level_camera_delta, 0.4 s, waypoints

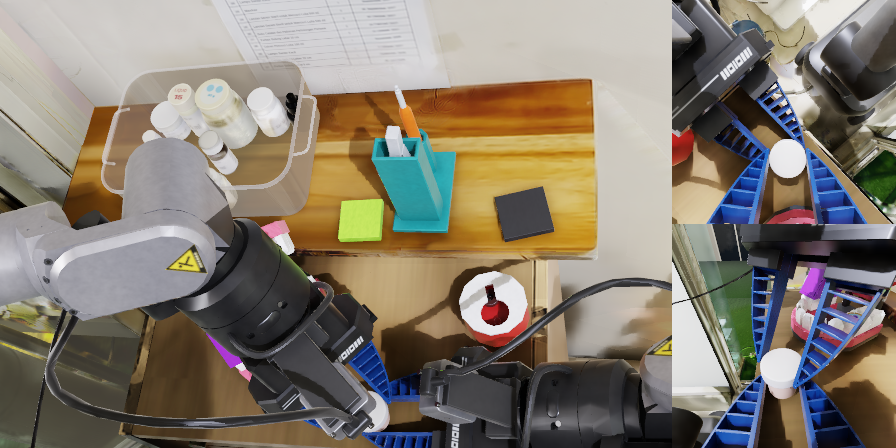R -171 737 182, -95 29 13, 14 0 99, 31. L -181 708 186, 29 91 -31, -76 2 -66, 36. Camera 717, -25 85 46, 96 28 0

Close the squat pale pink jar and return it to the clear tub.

R500499500500500500516 L500500500500500500464
